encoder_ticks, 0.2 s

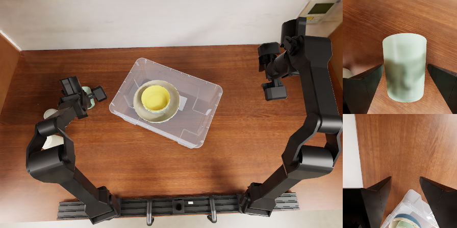R joints -9 111 109 -72 0 77, 424 -313 215, 29 -5 -96, -96 -8 -28, 50. L joints 17 115 63 -1 -6 -8, 447 403 35, 54 28 -79, 45 -89 0, 79. Camera 66 28 794, 36 -1 -93, -3 -100 0
1949,3311,3294,1231,2052,2924,50,2242,3355,2764,2034,1978,1957,79

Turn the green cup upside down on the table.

1949,3311,3294,1231,2052,2924,49,2236,3319,2661,2156,1969,1956,77
